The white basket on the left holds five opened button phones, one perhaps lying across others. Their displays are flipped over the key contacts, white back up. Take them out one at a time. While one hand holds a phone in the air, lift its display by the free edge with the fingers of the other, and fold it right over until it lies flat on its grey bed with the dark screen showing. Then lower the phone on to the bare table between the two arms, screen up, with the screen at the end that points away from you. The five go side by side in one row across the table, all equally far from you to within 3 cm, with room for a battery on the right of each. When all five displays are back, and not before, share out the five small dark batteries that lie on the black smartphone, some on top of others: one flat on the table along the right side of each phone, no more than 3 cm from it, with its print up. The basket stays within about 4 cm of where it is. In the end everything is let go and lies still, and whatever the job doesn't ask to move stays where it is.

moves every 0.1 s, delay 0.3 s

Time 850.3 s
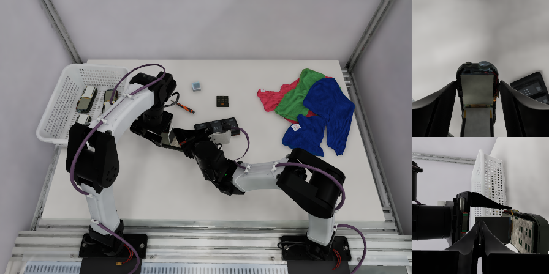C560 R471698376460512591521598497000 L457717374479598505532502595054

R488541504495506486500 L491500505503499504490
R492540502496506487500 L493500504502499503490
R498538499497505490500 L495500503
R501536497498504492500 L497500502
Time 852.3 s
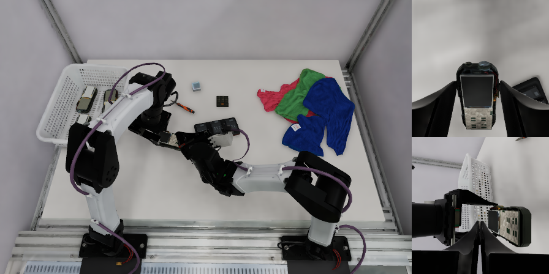C560 R478702371467522592535593490000 L455716376474596507532502595054

R526508490498500493500
R524513491497500492500
R521513492497500492500
R519513494498501493500
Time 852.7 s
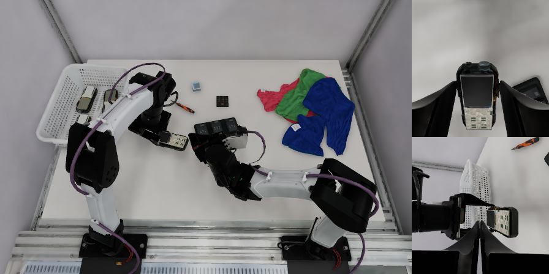C560 R487698369468522592534593490000 L455717376474596507532502595054

R517514494498500493500
R517515494498500493500
R515515495498501493500
R514513495498501494500
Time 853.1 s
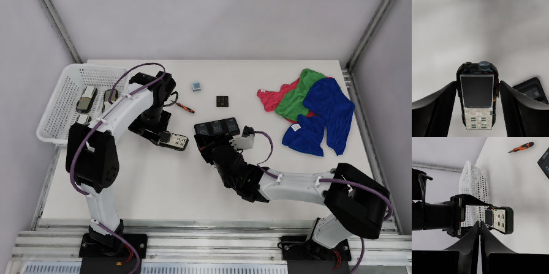C560 R491697367468522592535593490000 L455717376474596507532502595054

R513512495498501494500
R512514496498501494500
R511514496498501494500
R509516497498501494500
